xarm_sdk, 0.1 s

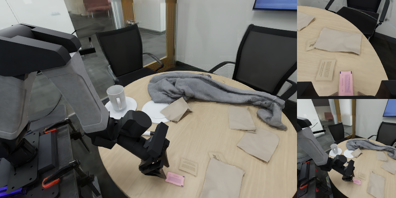R 362 -223 49, 53 -62 -58, -76 -65 1, 37. Camera 239 -413 535, 35 70 -62, 86 -50 -8
arm.set_servo_cartesian([362.0, -223.4, 49.3, 179.3, -54.5, -48.8])
arm.set_gripper_position(428)

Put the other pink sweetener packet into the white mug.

arm.set_servo_cartesian([365.3, -224.2, 52.4, 179.7, -55.1, -48.8])
arm.set_gripper_position(432)
